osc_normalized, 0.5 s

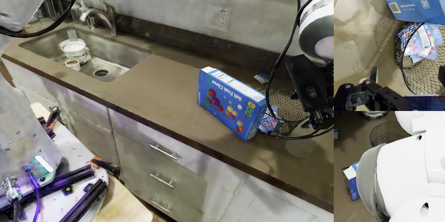R 565 -497 159, 26 19 -95, 69 65 32, 88. Camera -11 -485 540, 57 47 -67, 66 -75 3

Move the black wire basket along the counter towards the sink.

[0.003, 0.000, -0.001, 0.000, 0.000, 0.000, -1.00]
